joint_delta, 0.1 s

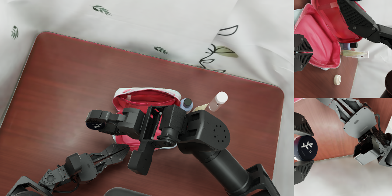R joints -28 -19 48 -116 31 -19 71, 271 190 179, -7 81 -58, 17 58 79, 54. L joints 59 22 5 -136 3 0 -32, 228 100 53, 63 -68 -38, -73 -68 0, 3. Camera 156 7 1018, 26 7 -96, 25 -97 0

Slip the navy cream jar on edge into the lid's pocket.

R380496568513520491596486 L500500500500500500500499
